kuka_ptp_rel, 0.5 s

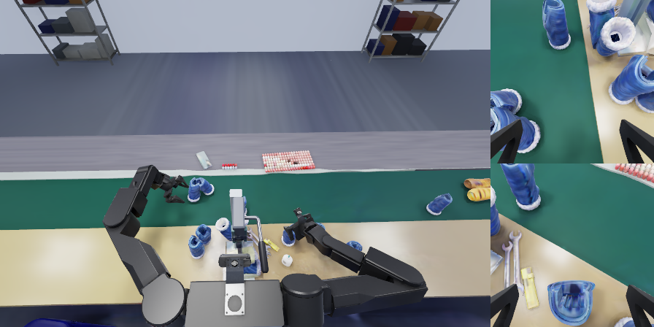R joints -39 79 64 -129 -71 -21 31, 362 -271 202, 64 35 -68, 50 -86 3, 95. L joints 84 -41 -84 46 13 -88 27, 523 270 232, -6 -71 -70, -100 9 0, 89. Camera -115 -26 1227, 64 -2 -77, -3 -100 0

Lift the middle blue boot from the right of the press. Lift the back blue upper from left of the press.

R: GRIP(96.2)
L: PTP_REL {A1 10.55, A2 4.86, A3 -29.91, A4 25.21, A5 -28.89, A6 25.50, A7 39.55}
L: GRIP(90.1)
